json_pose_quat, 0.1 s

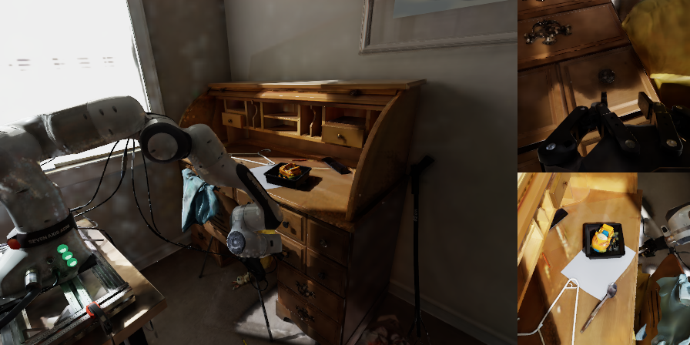R 647 -266 130, 77 11 -63, 9 96 28, 45. Camera -43 -804 847, 69 62 -38, 65 -76 -6
{"arm": {"position": [0.647, -0.266, 0.130], "rotation": [0.418, 0.104, 0.896, 0.108], "gripper": 0.045}}

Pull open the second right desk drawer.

{"arm": {"position": [0.649, -0.269, 0.096], "rotation": [0.422, 0.087, 0.899, 0.081], "gripper": 0.044}}
